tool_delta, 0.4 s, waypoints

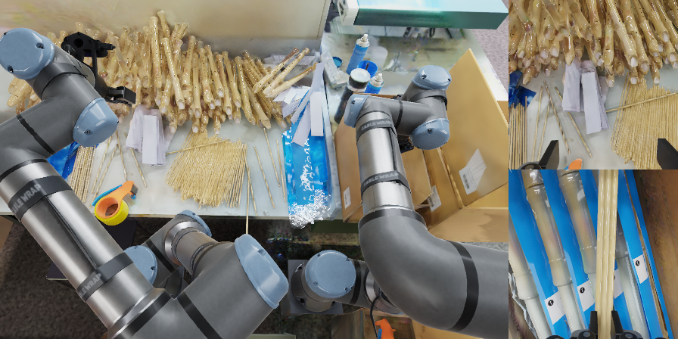R 422 793 518, 0 100 -3, 94 -1 -35, 15. L -350 584 531, -2 88 48, 100 3 -2, 87. Camera 1016, 2 87 50, 100 -2 0

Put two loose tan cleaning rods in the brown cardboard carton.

R499500503500500500485 L500500500500500500501
